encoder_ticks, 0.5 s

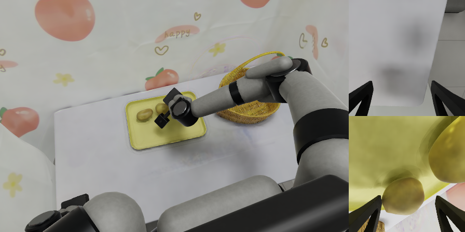R joints -63 24 -98 -95 -24 57 -48, 454 -103 42, 40 -27 -87, 85 46 25, 66. L joints -53 105 -100 -136 -16 23 -35, 152 314 68, 0 0 -100, -100 0 0, 70. Camera 23 76 822, 44 -16 -88, -33 -94 0
1326,2324,937,971,1777,2696,1506,66,1442,3246,910,503,1865,2315,1655,70

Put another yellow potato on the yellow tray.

1282,2550,937,682,1843,2757,1589,68,1442,3246,910,503,1865,2315,1655,70
